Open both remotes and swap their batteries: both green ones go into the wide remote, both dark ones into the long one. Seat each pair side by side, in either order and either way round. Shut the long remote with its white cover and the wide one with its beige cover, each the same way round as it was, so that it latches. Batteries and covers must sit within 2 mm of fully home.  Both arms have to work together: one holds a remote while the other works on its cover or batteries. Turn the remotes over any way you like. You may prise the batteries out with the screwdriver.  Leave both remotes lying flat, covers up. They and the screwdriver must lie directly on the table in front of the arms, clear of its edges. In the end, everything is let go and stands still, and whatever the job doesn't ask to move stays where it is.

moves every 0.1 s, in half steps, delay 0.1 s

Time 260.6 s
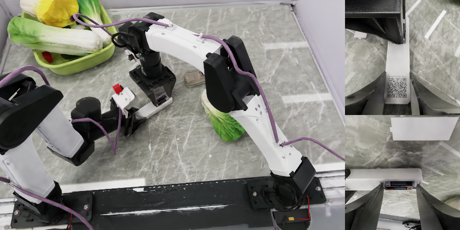C561 R487673361501600497581501559053 L474670345576528559563496422035

R500478504506500502500
R500468504506500504500
R500456506508500506500
R498446508510500509500
R498436508511500511500
R496440508511500511500
R493444510511500511500
R493448510512500509500
R491454512510500509500
R491460512510500509500
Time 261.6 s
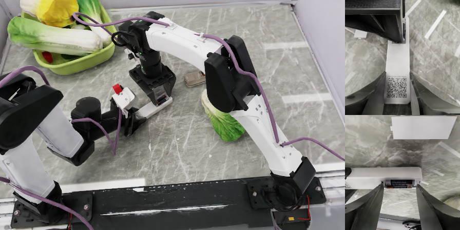C561 R487672361501600497581501559053 L474670345576528559563496422035

R493466512508500506500
R496476506506500504460
R496480506506500504460
R498482506504500504460
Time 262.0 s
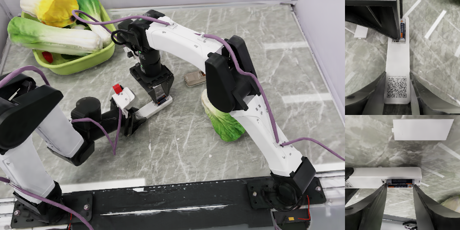C561 R486671362500600498581501559015 L474670345576528559563496422035

R498482506504500504485
R498482506504500504491
R496482504506500504500
R496482504
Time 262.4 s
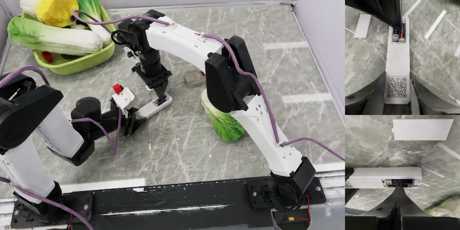C561 R486671362500600499581501559000 L474670345576528559563496422035

R496482504
R498482504
R500482504
R500482502
R500482502
R500484502
R500488502
hold
R500504498
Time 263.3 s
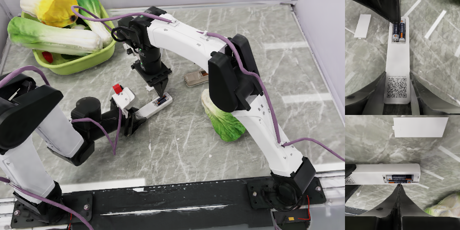C561 R486669363498600501581501559000 L474670345576528559563496422035

R500506498
R500506498
R500504500
R500504500
R500504500
R500504500
hold
R500504500
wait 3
R500510500498500498500
R500516500496500498500
R498522500
R498528502496500496500
R496534502496500496500
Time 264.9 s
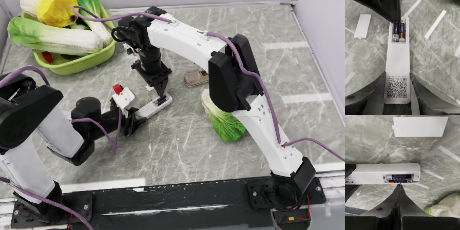C561 R486669363498600501581501559000 L474670345576528559563496422035

R496538502494500494500
R500546502494500494500
R502550502494500494500
R508558496493500490500
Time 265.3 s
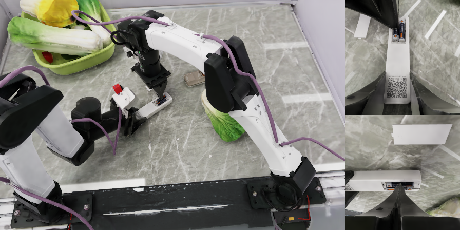C561 R486672363500600499581501559000 L474670345576528559563496422035

R510570493491498487500
R510568493491498487500
R510562493493498490500
R510542495494500492500
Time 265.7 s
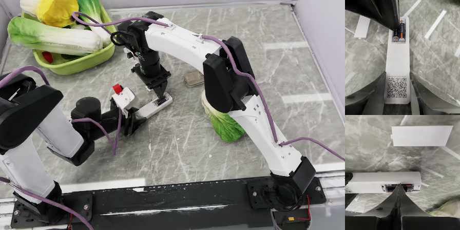C561 R486673363500600499581500559000 L474670345576528559563496422035

R508522494496500496500
R506502496500500498500
R504484496502500502500
R502464498504500504500
R502446500506500508500
R502450496506498506500
R504454492504498504500
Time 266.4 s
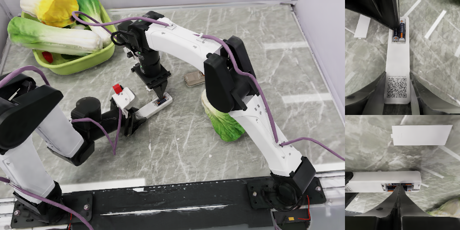C561 R485671363499600500581501559000 L474670345576528559563496422035

R509468486
R513484485496498498500
R515496485496498496500
R508498492
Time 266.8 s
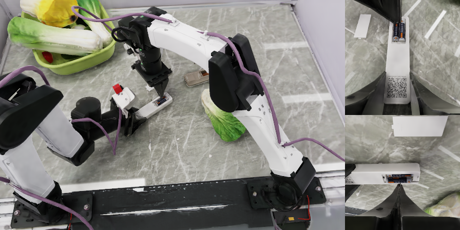C561 R486669362498600501581501559000 L474670345576528559563496422035

R506504492496500498500
R504506496
hold
hold
